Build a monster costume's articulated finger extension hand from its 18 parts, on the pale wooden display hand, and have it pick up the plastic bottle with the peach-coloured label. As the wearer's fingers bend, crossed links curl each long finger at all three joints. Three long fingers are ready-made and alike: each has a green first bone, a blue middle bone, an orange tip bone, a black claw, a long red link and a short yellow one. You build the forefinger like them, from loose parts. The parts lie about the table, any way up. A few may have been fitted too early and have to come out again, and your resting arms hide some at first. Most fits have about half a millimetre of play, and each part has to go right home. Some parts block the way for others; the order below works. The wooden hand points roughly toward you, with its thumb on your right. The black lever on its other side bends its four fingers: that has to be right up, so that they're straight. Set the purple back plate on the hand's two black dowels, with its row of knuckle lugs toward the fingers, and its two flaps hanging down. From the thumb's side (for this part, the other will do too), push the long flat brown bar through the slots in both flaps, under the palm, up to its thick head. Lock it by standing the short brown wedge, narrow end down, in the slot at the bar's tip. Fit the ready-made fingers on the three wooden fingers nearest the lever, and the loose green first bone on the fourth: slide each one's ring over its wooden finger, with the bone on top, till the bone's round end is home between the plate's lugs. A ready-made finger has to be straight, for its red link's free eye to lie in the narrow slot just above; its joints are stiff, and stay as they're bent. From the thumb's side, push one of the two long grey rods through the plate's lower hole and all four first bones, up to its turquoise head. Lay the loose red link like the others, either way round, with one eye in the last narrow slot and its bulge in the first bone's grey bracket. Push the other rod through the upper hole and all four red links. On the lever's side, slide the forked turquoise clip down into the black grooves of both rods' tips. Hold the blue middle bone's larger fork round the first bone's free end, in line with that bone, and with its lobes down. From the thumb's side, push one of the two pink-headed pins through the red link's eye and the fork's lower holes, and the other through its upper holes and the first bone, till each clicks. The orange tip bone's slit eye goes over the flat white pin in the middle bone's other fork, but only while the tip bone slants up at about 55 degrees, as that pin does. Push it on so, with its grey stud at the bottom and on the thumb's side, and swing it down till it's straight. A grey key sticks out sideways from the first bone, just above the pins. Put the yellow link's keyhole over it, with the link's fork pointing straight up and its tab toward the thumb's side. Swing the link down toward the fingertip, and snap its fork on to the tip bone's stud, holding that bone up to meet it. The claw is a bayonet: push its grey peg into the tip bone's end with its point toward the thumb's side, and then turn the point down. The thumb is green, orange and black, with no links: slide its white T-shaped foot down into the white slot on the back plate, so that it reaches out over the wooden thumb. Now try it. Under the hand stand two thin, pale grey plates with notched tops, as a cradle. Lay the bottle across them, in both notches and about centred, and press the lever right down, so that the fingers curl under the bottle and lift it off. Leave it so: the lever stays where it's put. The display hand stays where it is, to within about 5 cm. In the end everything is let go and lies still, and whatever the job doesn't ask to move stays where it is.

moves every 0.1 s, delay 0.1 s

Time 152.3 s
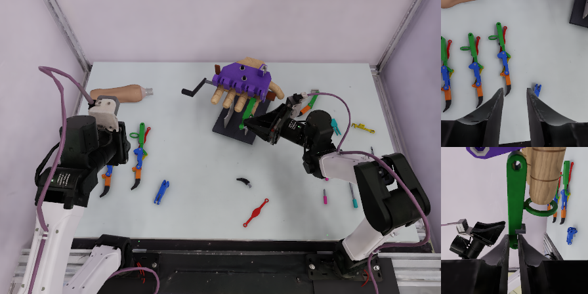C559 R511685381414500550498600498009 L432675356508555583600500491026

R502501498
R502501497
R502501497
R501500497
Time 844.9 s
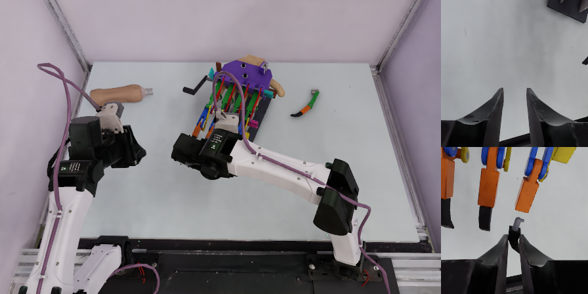C559 R497699354516578561598495481012 L440691358529564571594467491026

L544519494485509450500
L544512491483509450500
L543509488482509450500
L544503486479510452500
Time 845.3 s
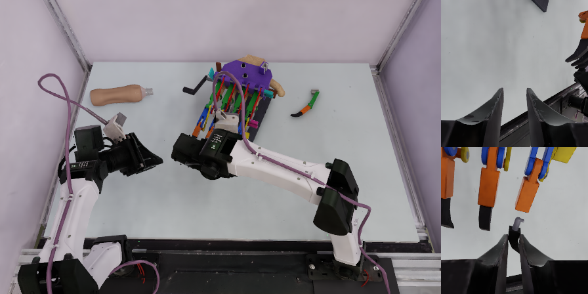C559 R497699354516578561598495481012 L450701356559557557570429499026

L544500485478511453500
L550495485476512458500
L557493484475514462500
L558489481476516469500
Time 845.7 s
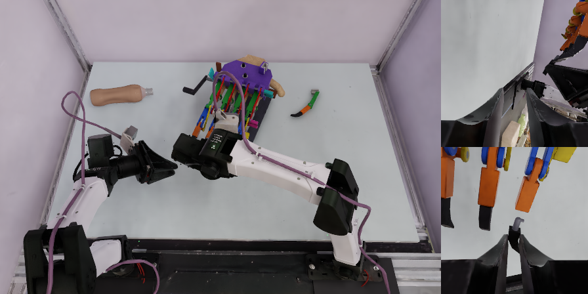C559 R497699354516578561598495481012 L462705353582540541536408517026

L552487482478514474500
L540487483481511480500
L532488482484510483500
L519490487489507488500
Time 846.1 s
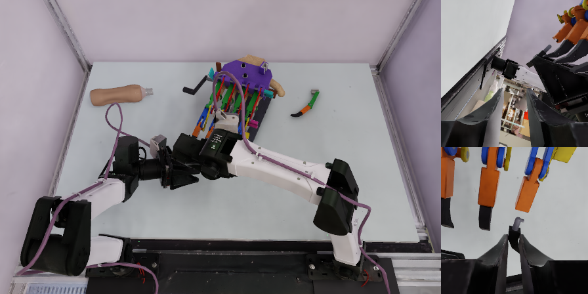C559 R497699354516578561598495481012 L478704347594527522519408534026

L510492491493504492500
L503495494496503495500
L502498493497503497500
L501501492497503498500
